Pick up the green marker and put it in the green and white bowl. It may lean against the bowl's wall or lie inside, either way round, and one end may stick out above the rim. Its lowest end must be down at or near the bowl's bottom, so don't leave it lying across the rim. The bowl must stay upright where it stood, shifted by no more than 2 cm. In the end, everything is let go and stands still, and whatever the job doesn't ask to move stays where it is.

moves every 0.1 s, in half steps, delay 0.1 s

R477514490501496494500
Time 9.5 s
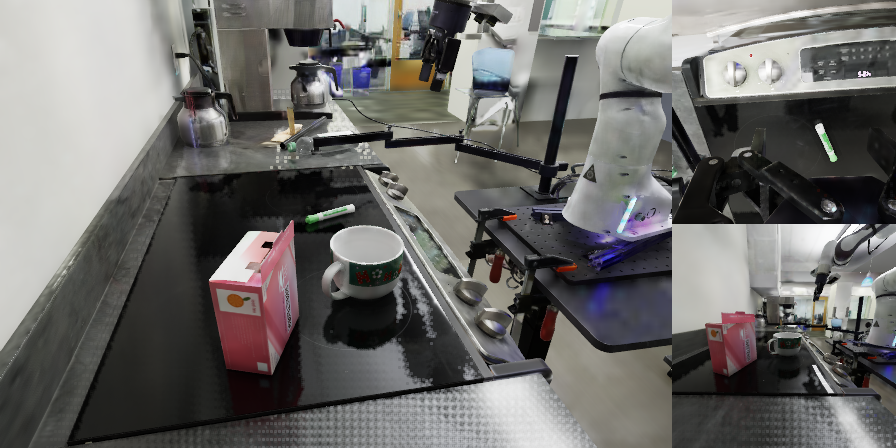C529 R551544481481598503507505400088e674446450

R455528479502492488500
R432540471505488485489
R414546468505486481489
R404550468505488479491
R420538479503492482500
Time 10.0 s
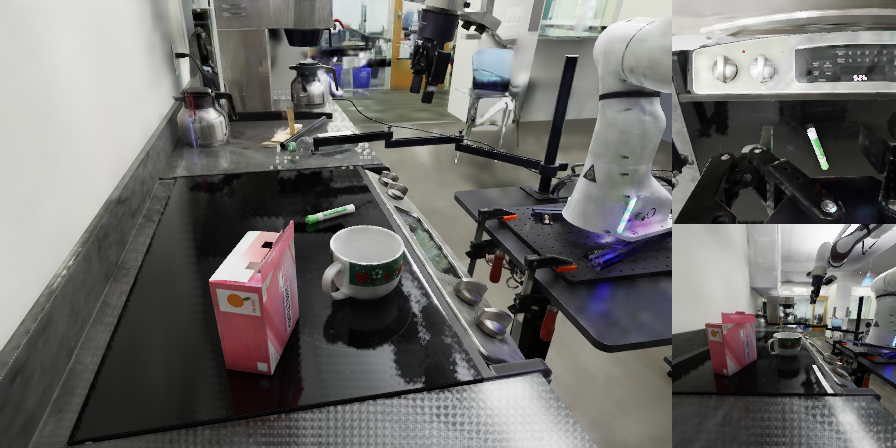C529 R547549477486599504513505401077e666443451

R418538481503492482493
R416538480503490482493
R409540473505488481495
R425532478503488484500
R425536476503488482494
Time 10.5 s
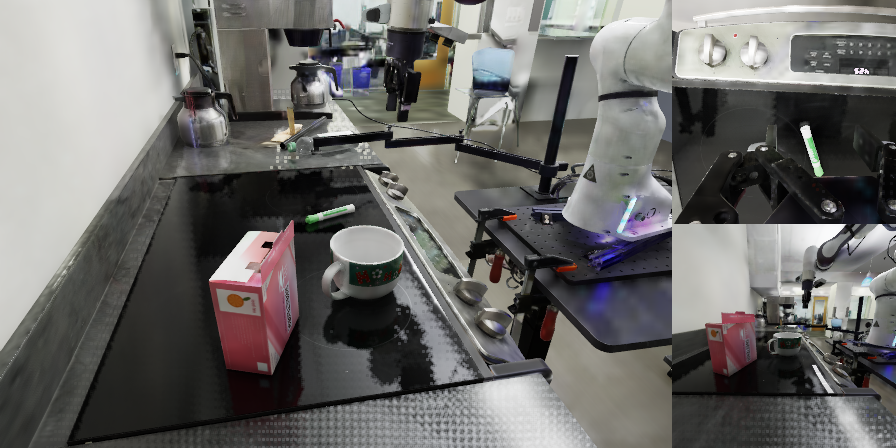C529 R532557471497600506520507402070e641440450

R425538476503486480493
R419540473504484476494
R433532477501486480500
R427536476501486480493
R425538474501486478493
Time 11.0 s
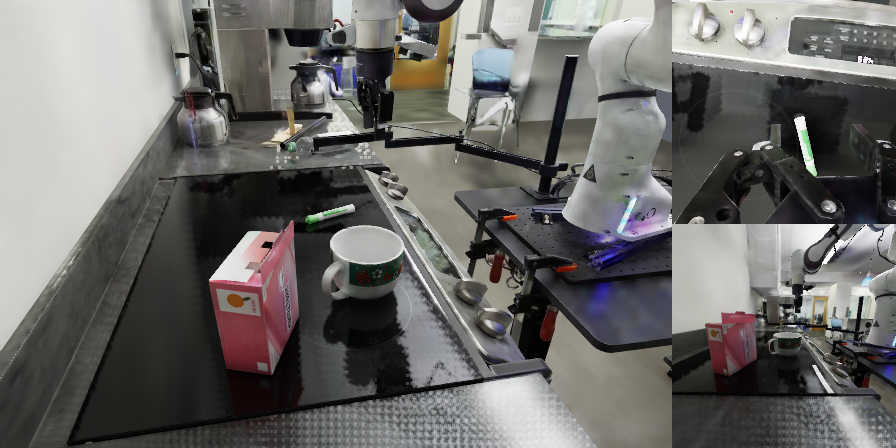C529 R521565466505599509528507404063e622442447

R418542471502486476494
R431534475501488480500
R427540474501488480500
R425542474501486480500
R420546469501484478500
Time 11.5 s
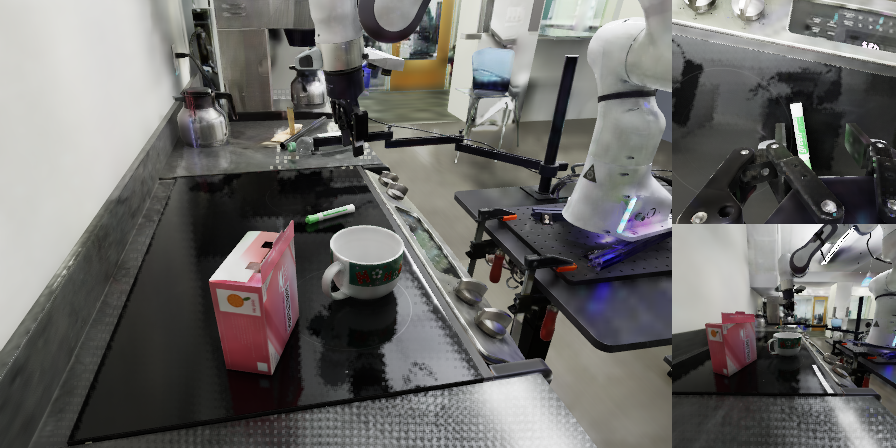C529 R510572461515598512535506407056e604449442

R433536475501488482500
R431544473501488480500
R433548475501486480500
R431548475501486480500
R435546475501488482500
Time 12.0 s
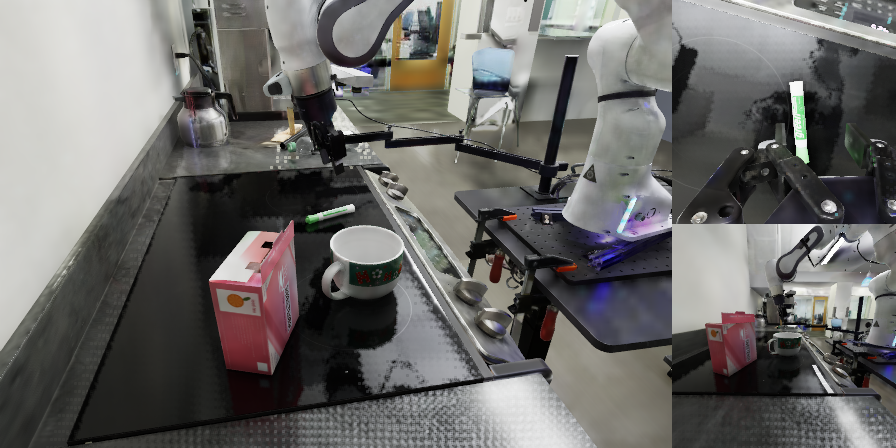C529 R499580456524596516543504410056e589459439

R448546482501490484500
R461542488498492488500
R471534491498494489500
R479526493497496491500
R483518493497498491500
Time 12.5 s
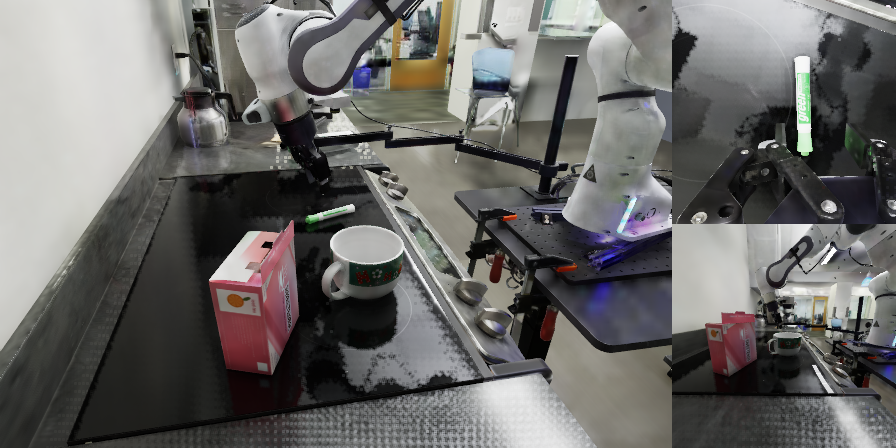C529 R493589454529594519548503412056e580469437

R487514492497498493500
R487514492497498493500
R489514492497498493500
R489514494497496493500
R491510494497498493500
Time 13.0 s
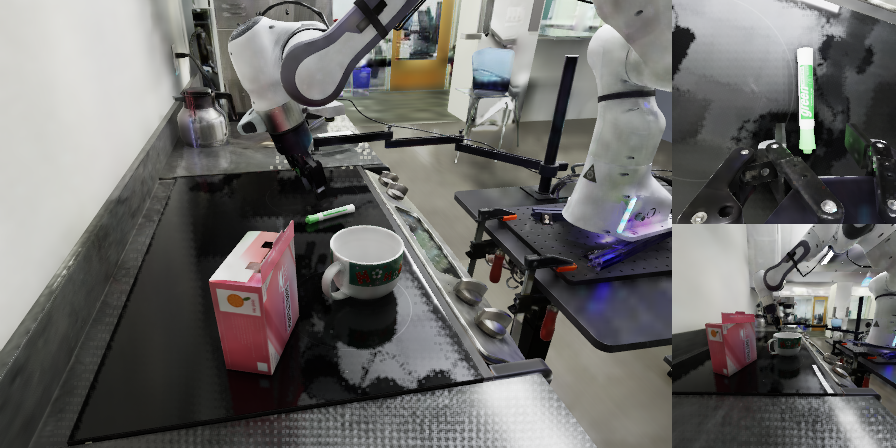C529 R491593453531593520548503413056e576474436

R493504495497498495500
R495500495495498495500
R495496495495498495500
R497494495495498495500
R497496495
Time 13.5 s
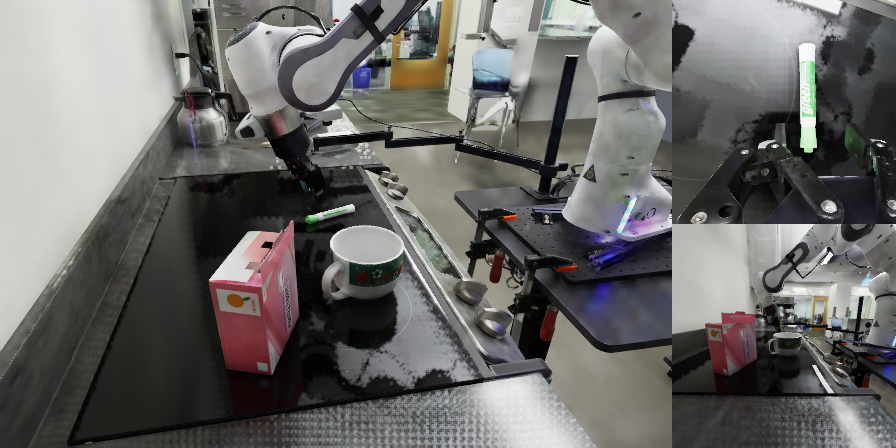C529 R490594453532593520549502413056e575475436

R496498497
hold
hold
hold
hold
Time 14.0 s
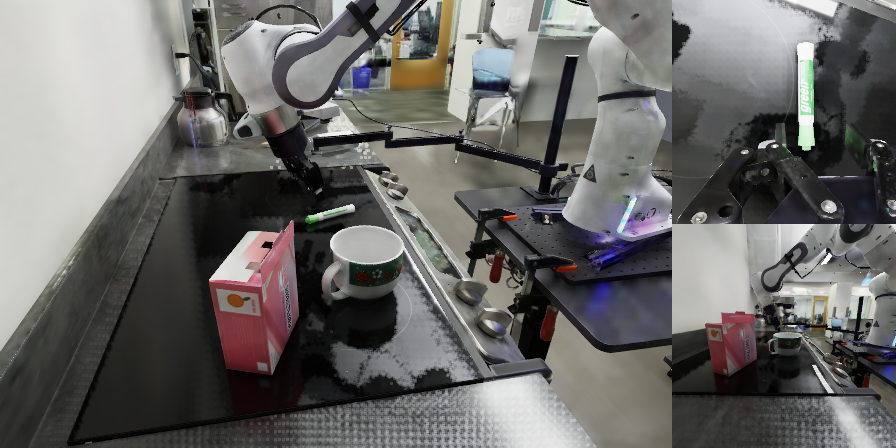C529 R490594453533593518550499413056e574476436

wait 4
R509520506
R515540508
R517546511
R518552511
R515548510
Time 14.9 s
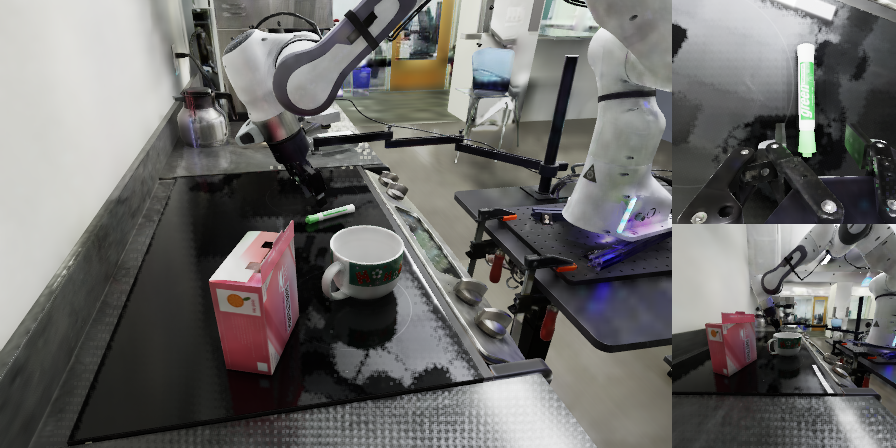C529 R491598454535592518550499413056e573478436

R515542508
R513536508
R511530506
R507524505
R508522503
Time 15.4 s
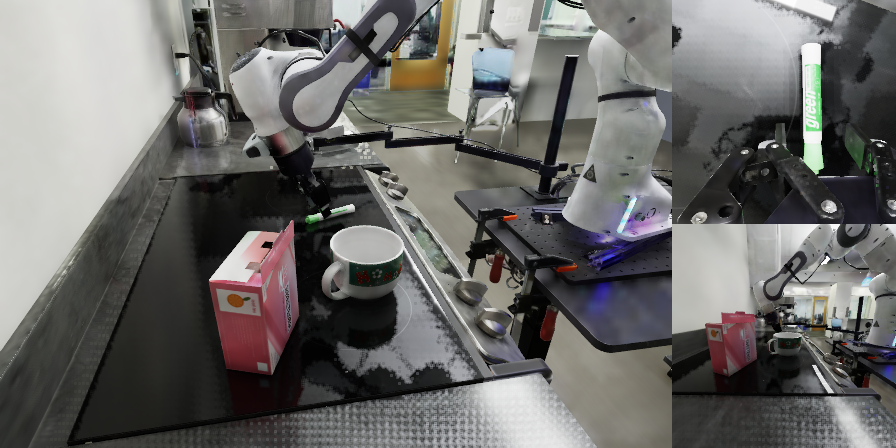C529 R493604455535592518549498413056e572480437

R508522503499500506500
R510524504
R510522504
R508516503
R506512503
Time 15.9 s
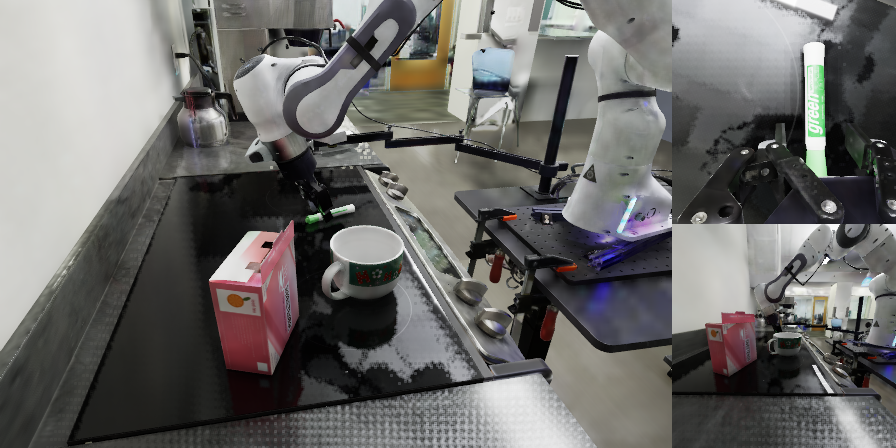C529 R494607455535592518550499413056e572480437

R504508501
R502506500
R502506500499500504460
R502506500499500504460
R504506501499500504460
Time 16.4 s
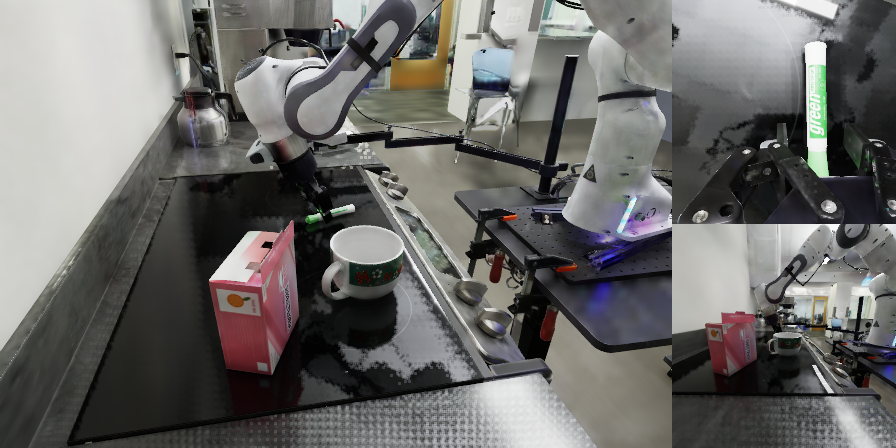C529 R494608456534592518550499413049e572480437

R504502499499500504460
R504498499500500502465
R507498497500500500474
R507498497500500500483
R507498497500500500483
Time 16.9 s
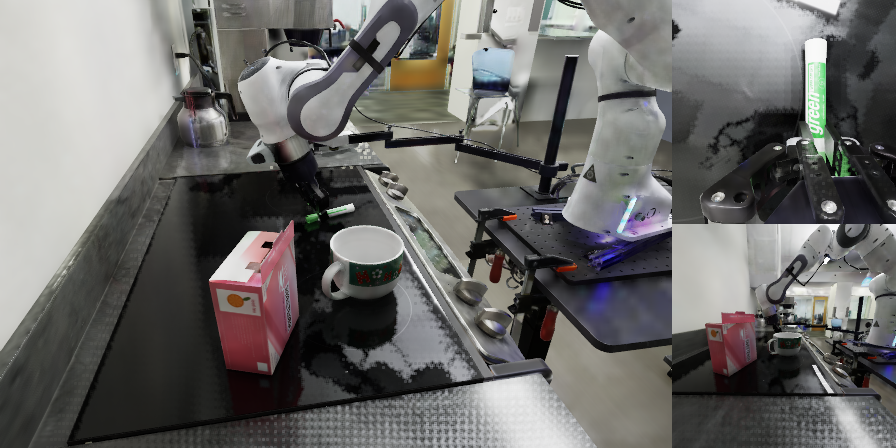C529 R494608456533593518550500413017e572480437

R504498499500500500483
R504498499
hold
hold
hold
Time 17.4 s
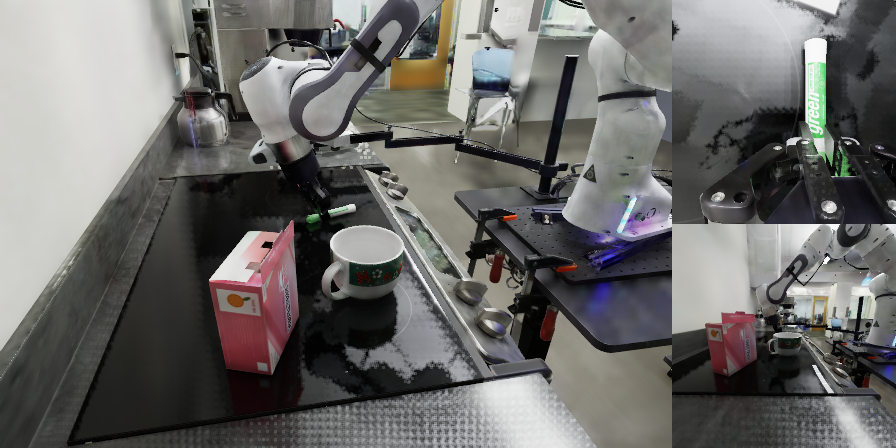C529 R495608456533593518550499413017e573479437

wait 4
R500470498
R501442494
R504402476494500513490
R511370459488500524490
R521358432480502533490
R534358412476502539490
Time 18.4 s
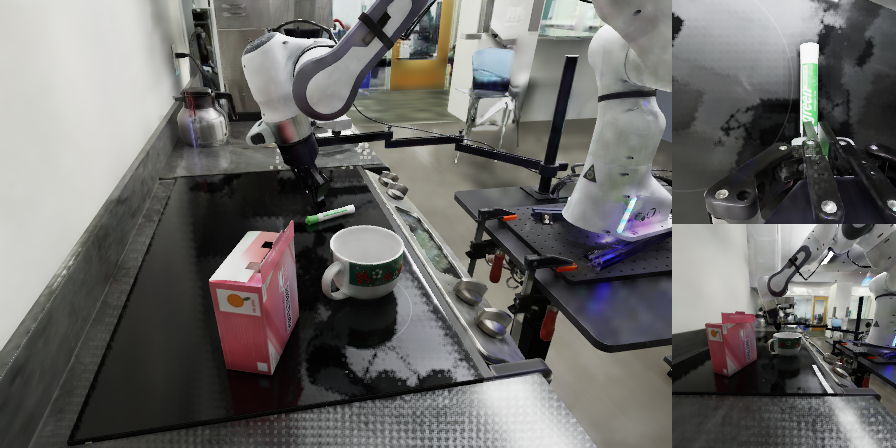C529 R492597452525596515550500413005e579471437

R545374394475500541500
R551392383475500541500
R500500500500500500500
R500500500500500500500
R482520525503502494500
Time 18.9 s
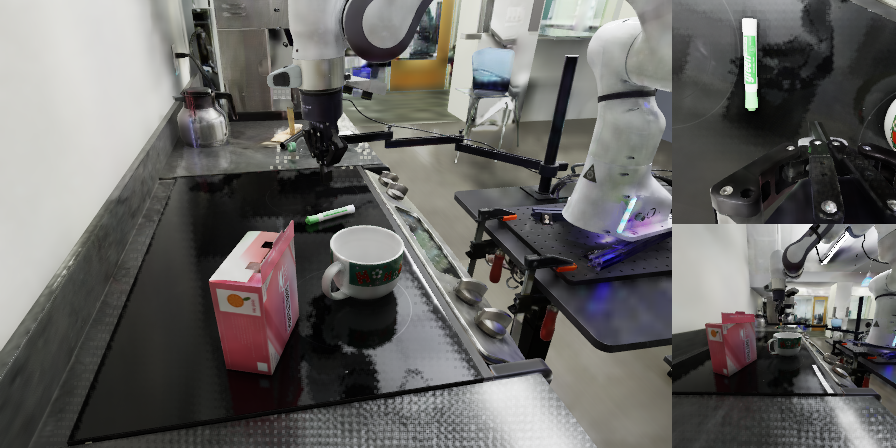C529 R497578436505600502551500414000e597453438

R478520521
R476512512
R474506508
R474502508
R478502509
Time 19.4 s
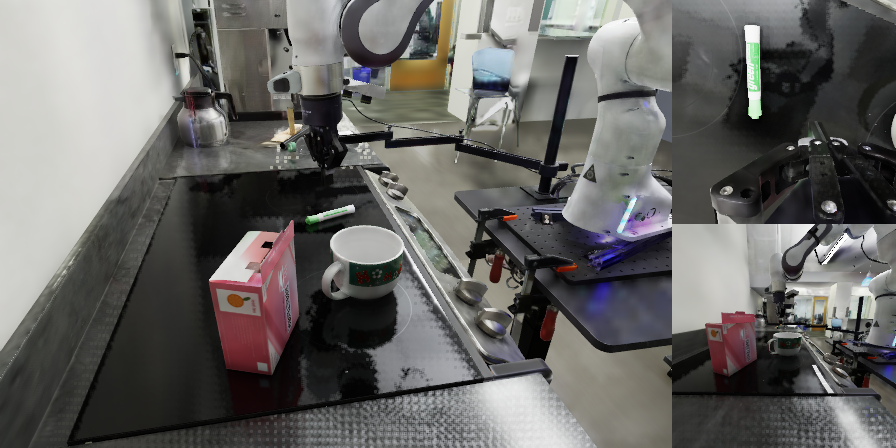C529 R496580438506600503550499413000e596454438

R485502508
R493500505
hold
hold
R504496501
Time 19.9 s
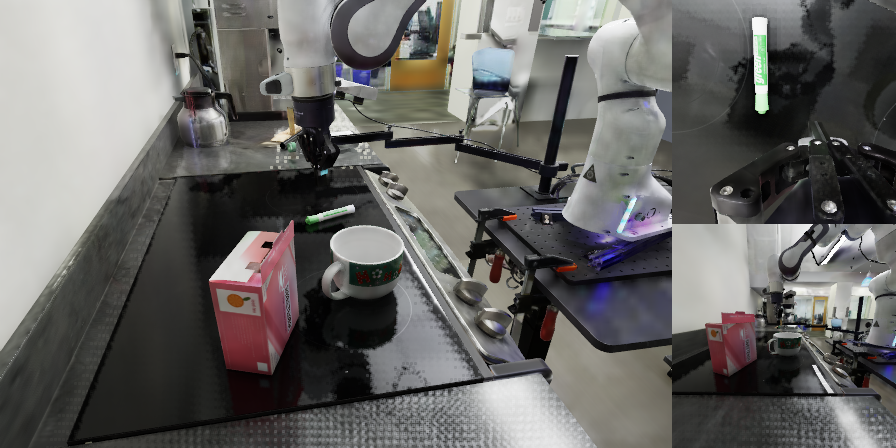C529 R494581439507600503550499413000e593456438

R504498501
R504498501
R504498501
R491504521505500493518
R475510541510500485518
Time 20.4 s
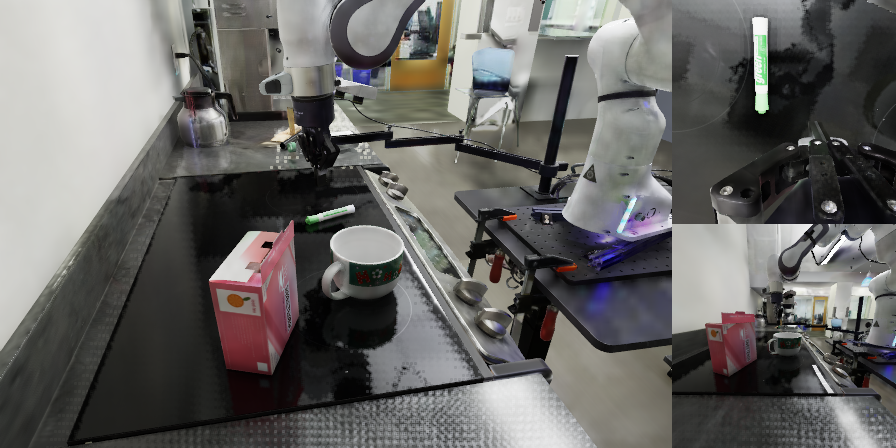C529 R494580439508600504550499413001e592457438

R456526558516500476540
R444540560518502475539
R439550555516502474530
R443550541513502480521
R457550528511502483515
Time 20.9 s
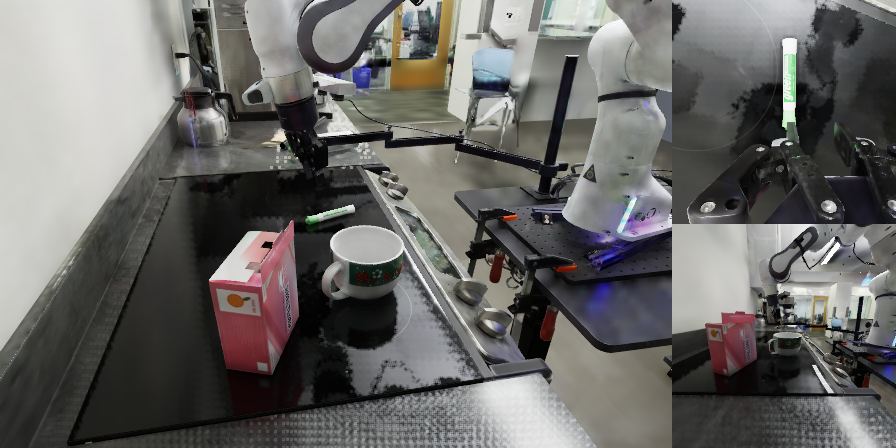C529 R490583449522597512550500413042e584464438

R471544520510500487506
R482538513508500489500
R486532510507500493500
R489526508507502495500
R491524509505502495500
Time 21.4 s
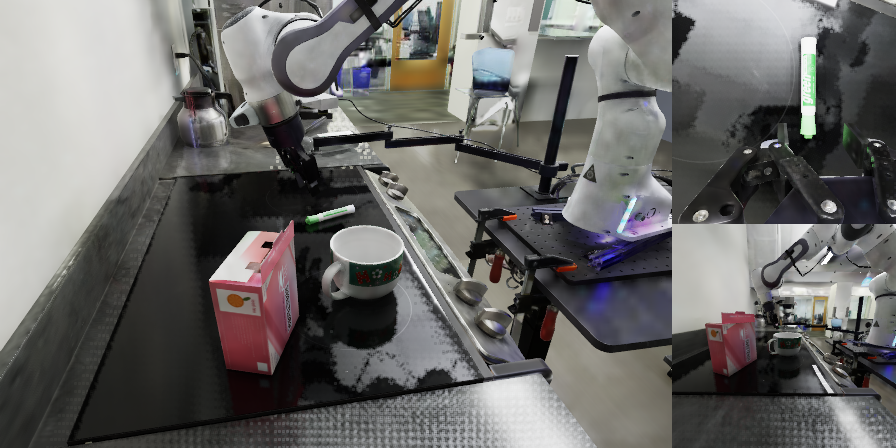C529 R487590452530594517550500414053e576474437

R491522507505502495500
R491524507505502495500
R491522505505502497500
R491518505
R491512503
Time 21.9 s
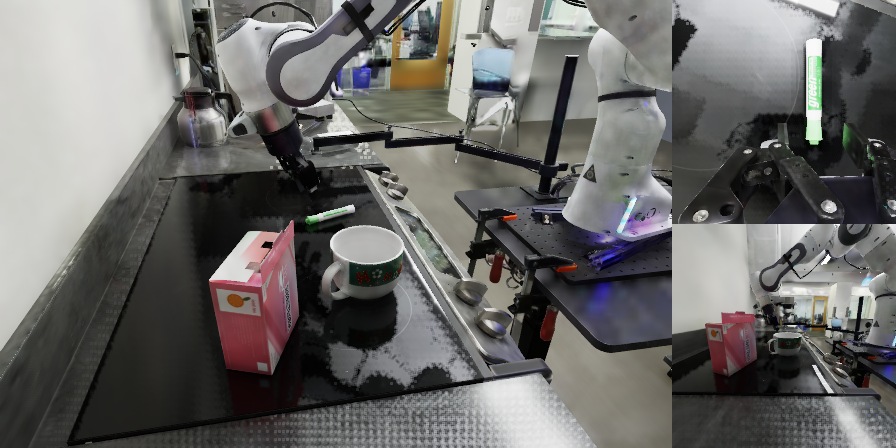C529 R487593454533592519550500414053e573478437

R492508501
R492506499
R494504499
R496504499
R498504500
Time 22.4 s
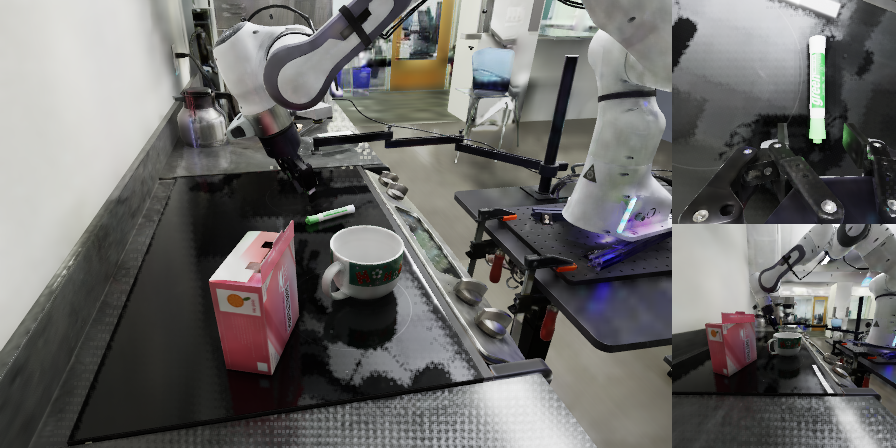C529 R486594454533592519550500414053e572480437

hold
hold
hold
hold
hold
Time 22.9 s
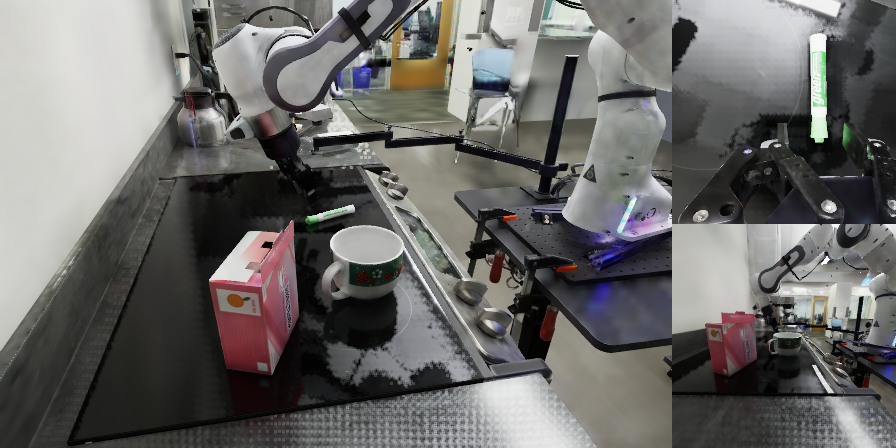C529 R486595454533592520549501413053e572480437

R518518499
R533534499
R537540498
R535546499
R531544499
R526538500
R522534500497500506500
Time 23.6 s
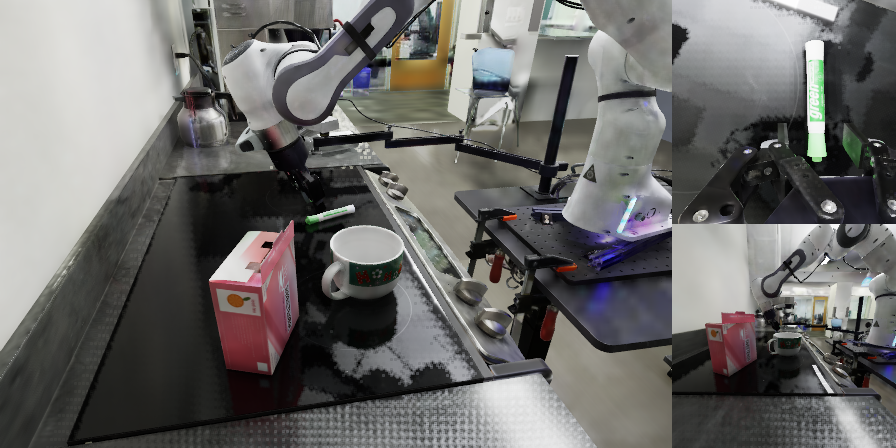C529 R491601454535592520549500413053e572480437

R520528499
R516522499
R514520498
R514518500
R514520500
